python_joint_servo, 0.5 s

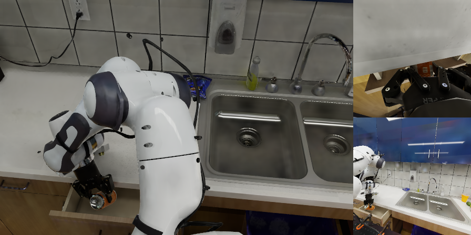R joints 15 52 26 -108 -30 125 -121, 355 308 145, -32 -32 -89, 6 -95 32, 58. Camera -197 -7 1177, 69 7 -72, 9 -100 0
arm.servo_j([0.259, 0.915, 0.461, -1.893, -0.522, 2.184, -2.120])
arm.gripper.move(0.058)

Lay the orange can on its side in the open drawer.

arm.servo_j([0.457, 0.889, 0.259, -2.028, -0.829, 2.552, -1.734])
arm.gripper.move(0.018)
